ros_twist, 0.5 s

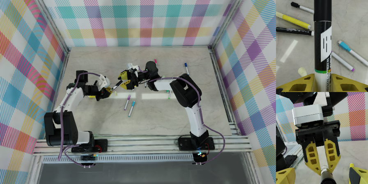R 314 118 195, -30 95 3, 93 30 -21, 56. L 285 187 142, 29 -75 -60, -91 -40 6, 15. Camera -188 32 982, 48 -1 -88, -2 -100 0

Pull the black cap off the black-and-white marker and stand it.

right_twist: {linear: {x: 0.024, y: -0.017, z: 0.039}, angular: {x: 0.09, y: -0.12, z: -0.07}}
right_gripper: {position: 0.000}
left_twist: {linear: {x: -0.020, y: 0.021, z: -0.039}, angular: {x: 0.13, y: 0.17, z: 0.07}}
left_gripper: {position: 0.000}
